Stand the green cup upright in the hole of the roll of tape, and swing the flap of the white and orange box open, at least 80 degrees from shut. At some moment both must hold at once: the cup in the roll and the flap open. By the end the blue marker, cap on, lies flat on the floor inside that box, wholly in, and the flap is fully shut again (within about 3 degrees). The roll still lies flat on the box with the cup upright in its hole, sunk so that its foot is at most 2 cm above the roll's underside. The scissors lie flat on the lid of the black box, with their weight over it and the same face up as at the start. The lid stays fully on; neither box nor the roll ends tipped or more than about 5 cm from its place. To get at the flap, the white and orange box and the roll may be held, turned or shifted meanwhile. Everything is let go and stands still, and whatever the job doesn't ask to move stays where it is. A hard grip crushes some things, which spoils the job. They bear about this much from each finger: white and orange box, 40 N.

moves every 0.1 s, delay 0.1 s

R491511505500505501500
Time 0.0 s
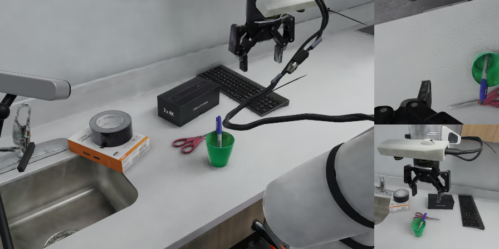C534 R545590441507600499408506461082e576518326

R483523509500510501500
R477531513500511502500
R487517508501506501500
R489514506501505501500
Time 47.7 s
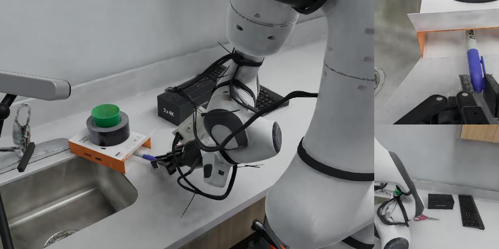C534 R482658441421550536546508589014e547518374

R493502504
R492502504
R495501503
R498501501
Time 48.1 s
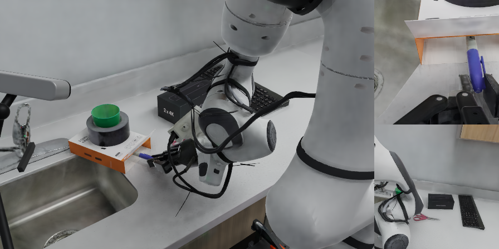C534 R480659442421550536546508589014e546519375

hold
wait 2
R487502507
R478502511
R478504510
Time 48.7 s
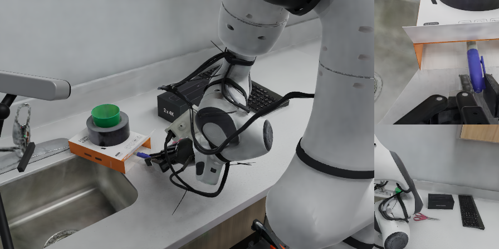C534 R477659444421549537546508588014e545519376

R485503507
R489500507
R488501507
R489502505
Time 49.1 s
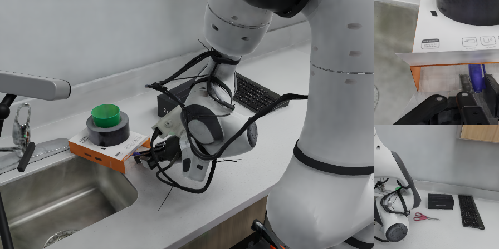C534 R470660447421550536546508588014e541521379

R494501503
R496500502
R495500503
R493500503
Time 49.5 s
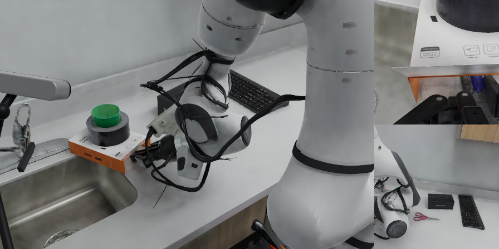C534 R467660449421550536546508588014e540522380

R493501503
R493500503
R496500503
R498500501
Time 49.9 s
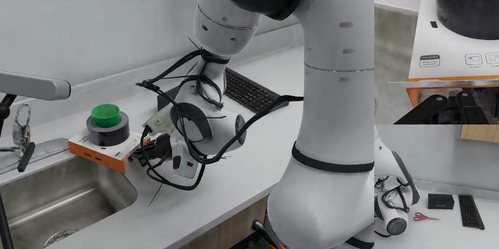C534 R465660450421550536546508588014e539523381

hold
hold
hold
R500499500500501500514
R500499500500501500511
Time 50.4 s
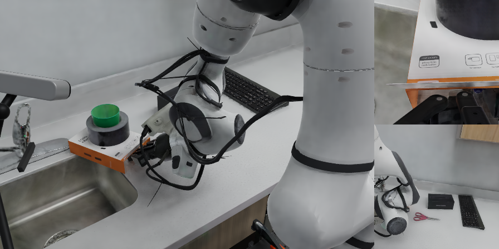C534 R465660450422550537546508588014e539523382

R500499500500500500511
hold
hold
hold
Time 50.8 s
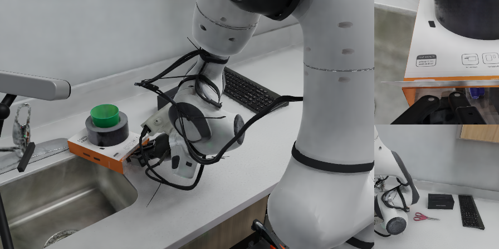C534 R464660450422550537546508588025e539523381

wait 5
R513499493
R524498486
R528497484
R528484484500501499500
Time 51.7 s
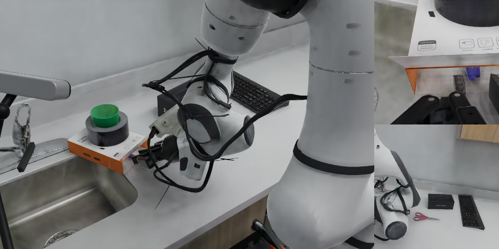C534 R471659447422550537547508588025e542521377

R530473483499501496500
R520477488499501497500
R505493495
R497510500
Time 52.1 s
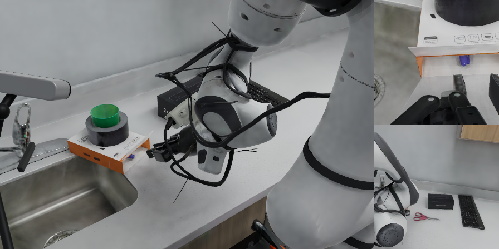C534 R481650442424553538549507587025e551515365

R498506501
hold
hold
R500502499
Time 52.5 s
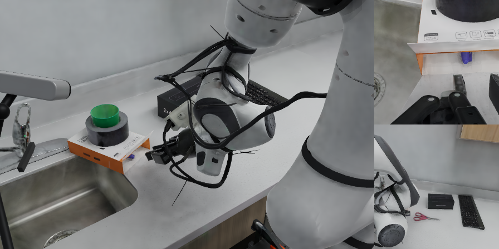C534 R480652442424553537548508587025e550516367

R499502500
hold
hold
hold
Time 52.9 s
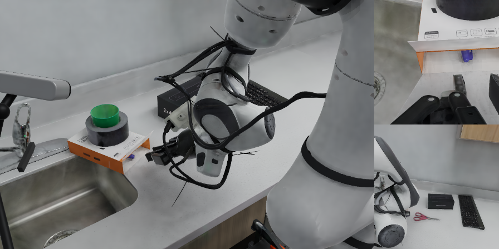C534 R480652442424553537548508587025e550516366

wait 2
R497480499499500497500
R493460498498500495500
R482455504496500492500
R475469511494500490500
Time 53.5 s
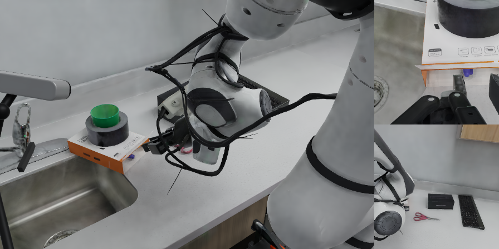C534 R478642442426557537549507587025e553514360

R473498517494499490500
R476508517495499492500
R491519507496500494500
R500520503497500494500
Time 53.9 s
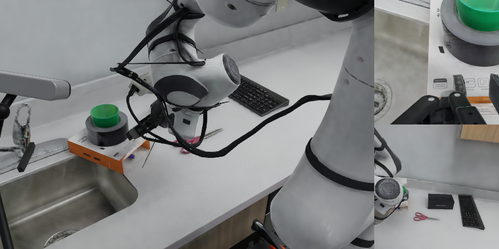C534 R468640447434568531549507587025e549515362

R511518495497500494500
R516514492496500494500
R517514491496499493500
R515515492495499492500
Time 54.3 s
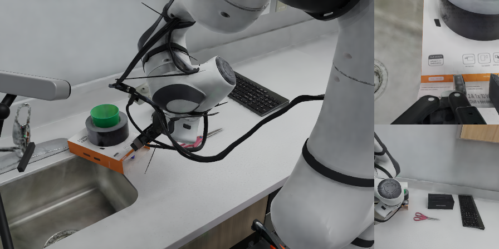C534 R472648445440575527549507587025e545516365

R510517495494500490500
R507518496494499489500
R502516499495499489500
R500514502494499490500
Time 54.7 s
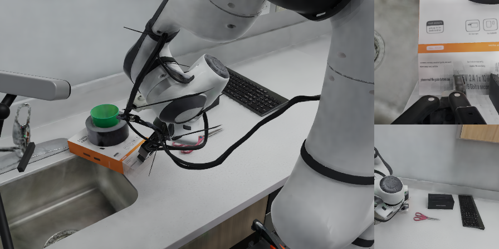C534 R476655442451585520549508587025e543517367

R496511504494500490500
R494509505494500489500
R496504504497500493500
R496502504498500496500
